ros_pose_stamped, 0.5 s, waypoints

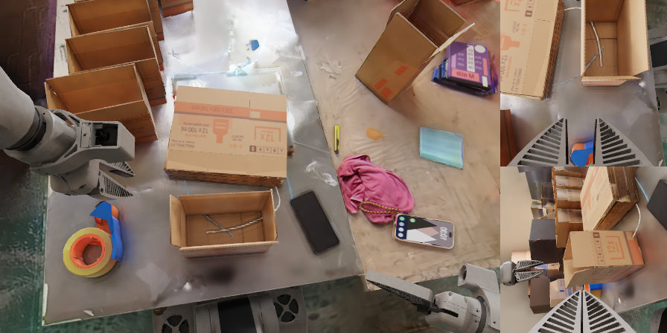R 250 -262 230, 55 80 -24, -13 -20 -97, 0. L 488 184 291, 2 -25 -97, -100 8 -4, 31. Camera 255 49 903, 36 -15 -92, -17 -98 9
right_pose: {position: {x: 0.2500, y: -0.2620, z: 0.2299}, orientation: {x: -0.752, y: 0.234, z: -0.186, w: 0.587}}
right_gripper: {position: 0.0000}
left_pose: {position: {x: 0.4880, y: 0.1839, z: 0.2911}, orientation: {x: 0.670, y: -0.732, z: 0.099, w: 0.078}}
left_gripper: {position: 0.0311}

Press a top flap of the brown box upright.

finished: true
